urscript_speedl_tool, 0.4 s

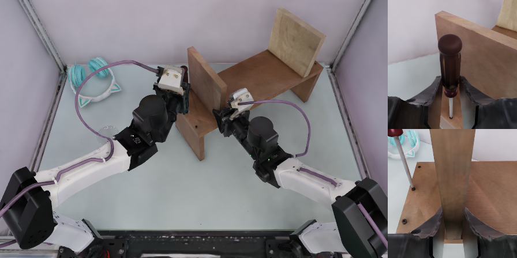R 56 721 528, -52 2 85, 85 -1 52, 19. L -44 631 551, 32 -2 95, 95 0 -32, 22. Camera 949, -2 84 54, 100 2 0

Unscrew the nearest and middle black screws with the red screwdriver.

speedl(in_tool([0.000, 0.000, 0.000, 0.00, 0.00, 0.00]), a=5) # right
rq_move(255) # right
speedl(in_tool([0.003, 0.003, 0.001, 0.64, 0.01, 0.02]), a=5) # left
rq_move(255) # left
